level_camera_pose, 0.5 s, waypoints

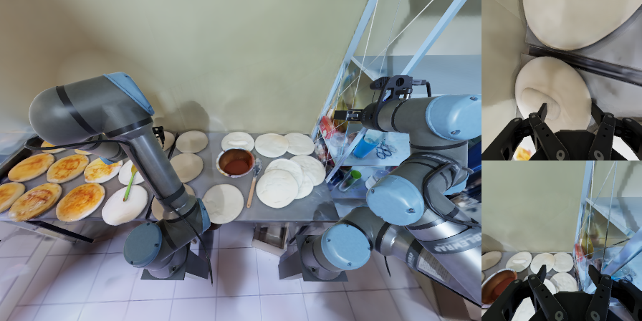R 370 350 481, 1 56 83, 100 0 -1, 88. L -536 758 718, -9 94 32, 26 34 -91, 88. Camera 771, -1 78 62, 100 1 0
R593588370501556583600500499088 L366690430491594532526534409088

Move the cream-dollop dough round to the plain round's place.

L366675429479562575517578440088
